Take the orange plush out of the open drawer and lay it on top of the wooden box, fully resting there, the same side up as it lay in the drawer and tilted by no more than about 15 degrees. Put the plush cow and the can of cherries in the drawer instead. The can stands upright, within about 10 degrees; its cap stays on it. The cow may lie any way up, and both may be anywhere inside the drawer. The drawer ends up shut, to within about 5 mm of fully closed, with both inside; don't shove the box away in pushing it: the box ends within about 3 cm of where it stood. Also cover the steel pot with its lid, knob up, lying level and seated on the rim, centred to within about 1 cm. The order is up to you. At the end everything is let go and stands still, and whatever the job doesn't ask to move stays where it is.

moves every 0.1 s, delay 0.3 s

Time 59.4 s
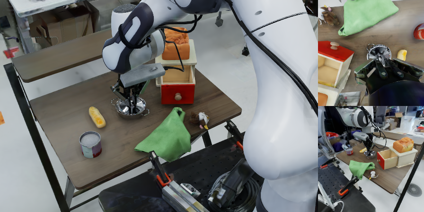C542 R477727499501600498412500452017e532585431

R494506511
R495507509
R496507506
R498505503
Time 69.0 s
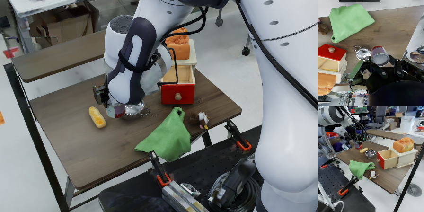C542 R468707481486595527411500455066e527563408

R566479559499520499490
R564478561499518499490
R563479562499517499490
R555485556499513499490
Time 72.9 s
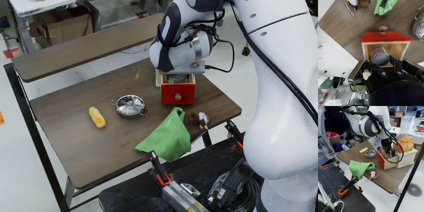C542 R516723529502596528400503497066e537583432

R496500503
R497500503
R498501503
R499501502
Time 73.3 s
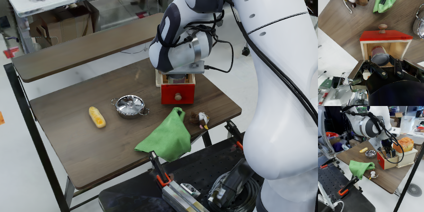C542 R515723530501596528400502497066e538584433

hold
hold
hold
hold
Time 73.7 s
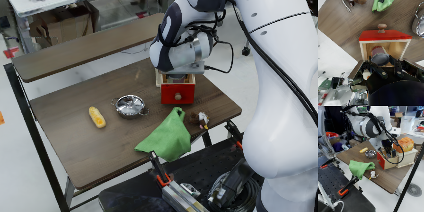C542 R515723531499596529400500497066e539584433

hold
hold
R500499500500499499514
R501499500500499499505
R501499500500500499505
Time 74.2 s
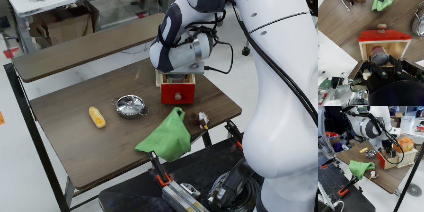C542 R515723531499596529400500497066e539584433

hold
R501494496
R501489492499500500500
R502474484497500499500
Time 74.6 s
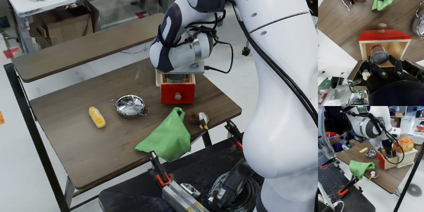C542 R515723531499596529400500497070e539584433

R503461475494500499500
R505452466493500499500
R506449459491500499500
R511464451493501500500
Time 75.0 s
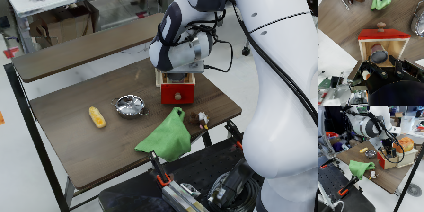C542 R514722532499595530400500497071e539584433

R516481445494502501500
R526502432496504503500
R532515423498506506500
R538523416500508509500
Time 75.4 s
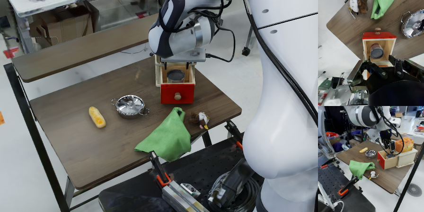C542 R515710526499596527400500497071e542573427

R541524412501509510500
R540522419501508508500
R536519427501507506500
R524514447501504504500
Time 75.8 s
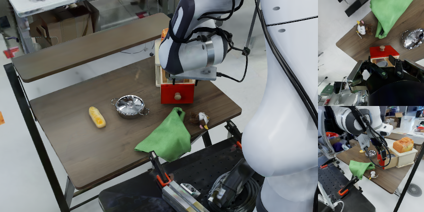C542 R522716508495597526400494503071e546568424

R513512465500502502500
R504507481
R500503490
R499500494
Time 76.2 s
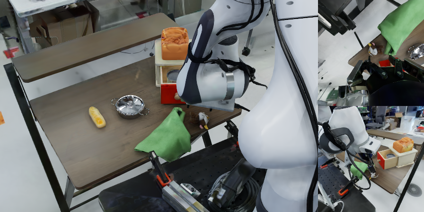C542 R533724489491596527401488509071e554568426

R500499494
R501499495
R502499495
R502499497
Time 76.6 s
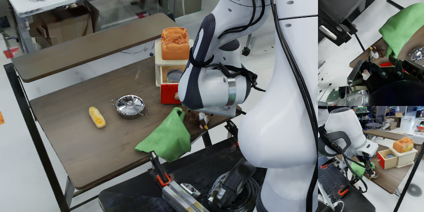C542 R533725487490596527401487509071e555569427

R502499498
R501498500
hold
R500498500
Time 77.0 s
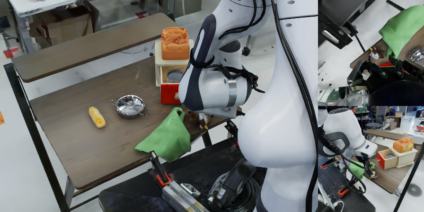C542 R533725485490596527401487509071e555569427

R499498500
R500498500
hold
hold
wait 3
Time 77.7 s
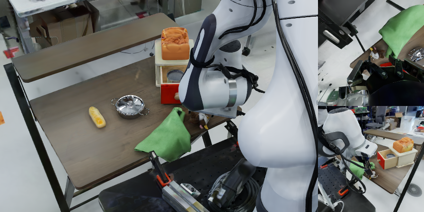C542 R533725485490596527401487509071e555568427

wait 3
R499502501494507495500
R498505502488513489500
R494510505488513489500
R487512510491510492500
R489518510495507496500
R500526510497505497500
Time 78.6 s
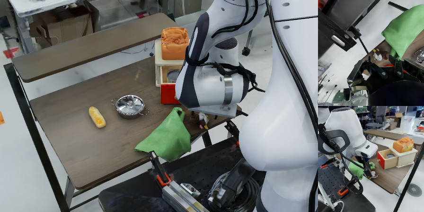C542 R536726484495597523402492515071e551568425

R508530511498504498500
R508531511498503498500
R504524511499503499500
R501518510
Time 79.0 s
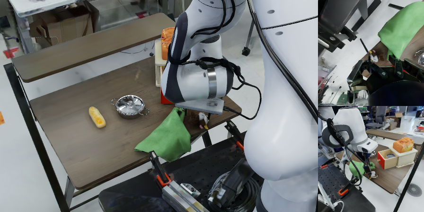C542 R532728484502599516402499521071e540569422

R499512510
R498509509
R498508508
R498508507
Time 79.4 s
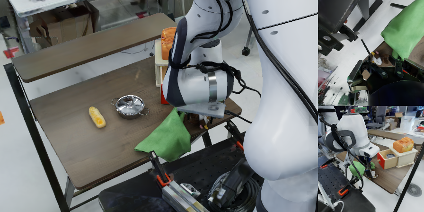C542 R534733485504599515403500522071e539573425

R499508506500502500460
R499507504500501500460
R500505503500501500460
R500502501500500500460
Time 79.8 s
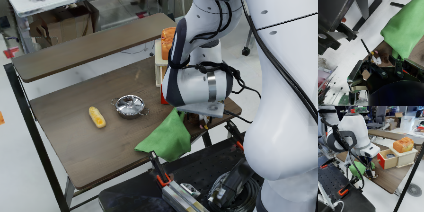C542 R533734486504599515403500523069e539573426

R500500500500500500460
R500499499500499500460
R500499499500499500460
hold
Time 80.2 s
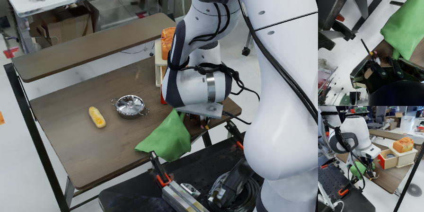C542 R533735487504599515403500525049e538575427

hold
hold
hold
R498493500
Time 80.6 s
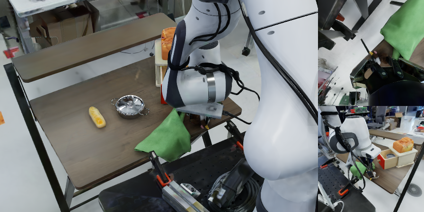C542 R533735487504599515403500524049e538575427

R497487500
R492470503497498500490
R488453505495497500490
R482432510491496501490
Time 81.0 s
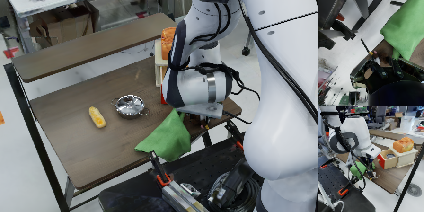C542 R533735488504599515403500524049e539575427

R478417515489494502490
R476417525487493502490
R477423533487493502490
R480448545487492501490
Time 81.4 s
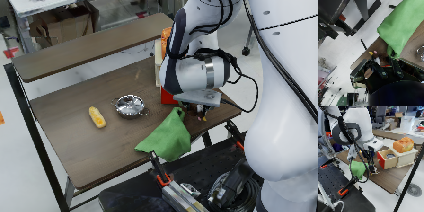C542 R529725491503599511402500521049e540569422

R481472554488492501490
R484496559489492501490
R484513561490493501490
R485524548493494501490
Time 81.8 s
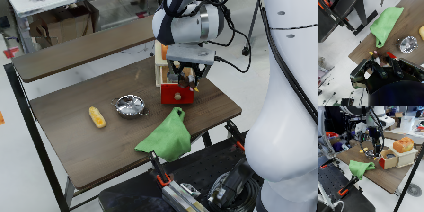C542 R522703501500600499401500516049e544562416

R485528534495495501490
R485521518496496502490
R486511508497496502490
R487502503497497503490
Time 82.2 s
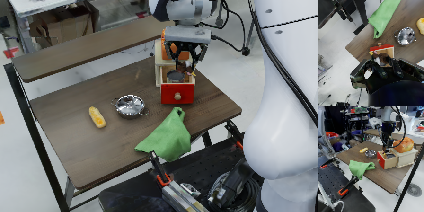C542 R521703517501600493401502513049e543570425

R488497501497497503490
R489496499497497503490
R490497499497497503490
R491499499498498503490
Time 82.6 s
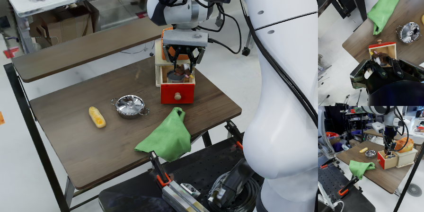C542 R520708520502600492401503512049e541576429

R493500499
R496501499
R499501499
hold
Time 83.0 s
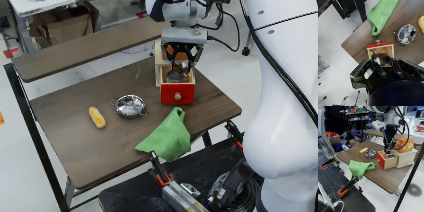C542 R518707520500599490400501510049e541576429

hold
hold
hold
R500506501
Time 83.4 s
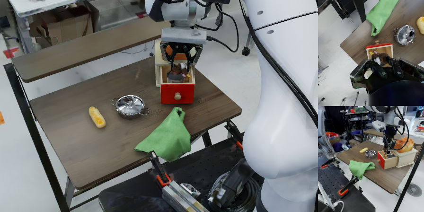C542 R517707520499599489400500509049e541577430

R500512501
R500518502
R500522502
R500520501
R500517500
R499512499
R499509497503500500490
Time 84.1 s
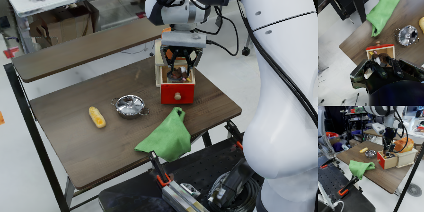C542 R518711519499599487400501509049e540579431

R499509497503500500490
R499511497503500500490
R500515498503500500490
R500519498503500500490
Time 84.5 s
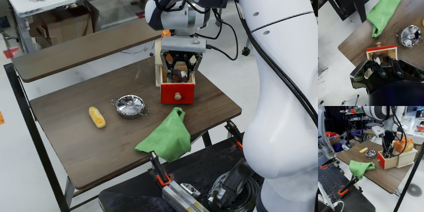C542 R518715518500599487400501509049e540581432

R500520499503500500490
R500520499503500501490
R500515500503500501490
R499511500503500501490
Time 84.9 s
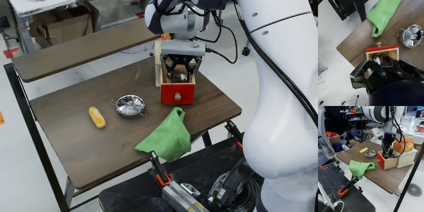C542 R518718517500599487400501509049e539582432

R499506500
R499504500
R500503501
R500503501
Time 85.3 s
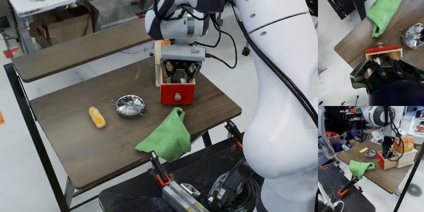C542 R518722517500599487400501509049e539584433

R500503500
R501502499
hold
hold
R501498499
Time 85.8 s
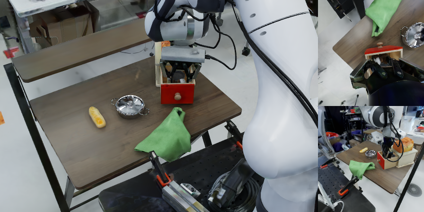C542 R517723517499599489400500509049e539584433

R500498499
R500498499
R500498499
R500498499
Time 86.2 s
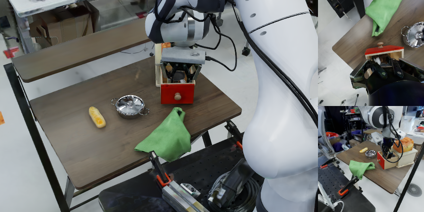C542 R518723517499599490400500509049e539584433

R500498499
R500498499
R500498499
R500498499
R500498499
R500498499
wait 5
R498500499499500500514
R495500499499500500512
R496500499499500500512
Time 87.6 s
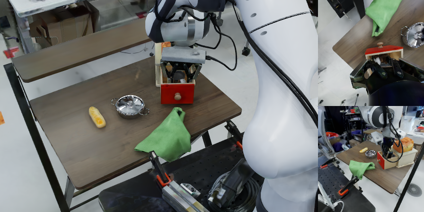C542 R518723517499599490400500509049e539584433

R497500499500501499506
hold
hold
R500493500
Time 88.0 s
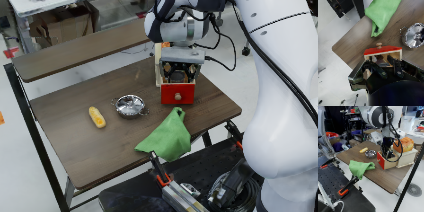C542 R517723517499599490400500509061e539583433

R500485500
R500467499
R501451497
R502450489499501498460
R504456481500500498460
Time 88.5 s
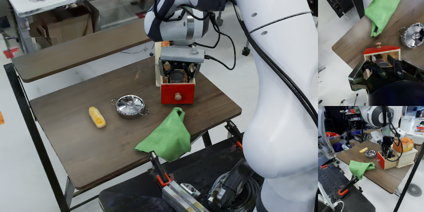C542 R516721517498600490400499509061e539582432

R505476461504498497460
R507494443508496496460
R507514440512494496462
R508526442514492496472
